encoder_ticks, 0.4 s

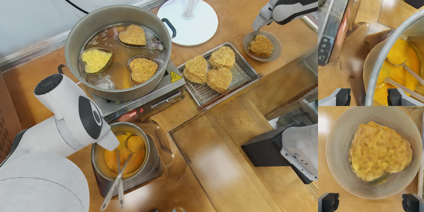R joints -52 47 25 -105 -33 145 -144, 562 -651 142, 0 0 -100, -6 100 0, 76. L joints -18 1 11 -142 -7 128 119, 410 311 297, -27 -6 -96, -93 -24 28, 42. Camera 212 206 928, 28 -16 -95, -50 -87 0
1459,2587,2335,853,1670,3695,409,76,1847,2062,2173,431,1967,3503,3404,42

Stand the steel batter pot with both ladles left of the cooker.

1459,2587,2335,853,1669,3695,409,78,1843,2072,2171,415,1960,3542,3408,0
